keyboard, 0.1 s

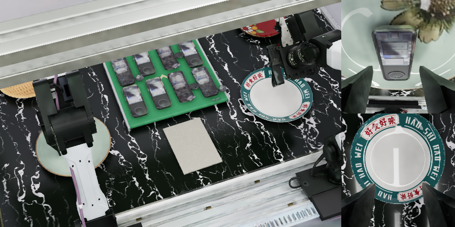R 307 1080 943, -19 83 53, 94 0 34, 64. L -261 1164 782, 0 100 -2, 91 1 41, 68. Camera 1198, 0 80 61, 100 0 0

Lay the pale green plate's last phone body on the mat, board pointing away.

-
